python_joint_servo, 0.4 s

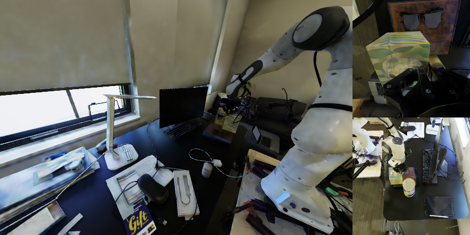R joints -35 11 -13 -130 -8 147 52, 368 -428 204, -2 -16 -99, 100 -2 -1, 13. Camera 237 543 576, 51 -73 -45, -79 -61 8
arm.servo_j([-0.613, 0.194, -0.218, -2.270, -0.140, 2.572, 0.909])
arm.gripper.move(0.013)

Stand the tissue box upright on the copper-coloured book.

arm.servo_j([-0.612, 0.196, -0.229, -2.276, -0.136, 2.601, 0.895])
arm.gripper.move(0.000)
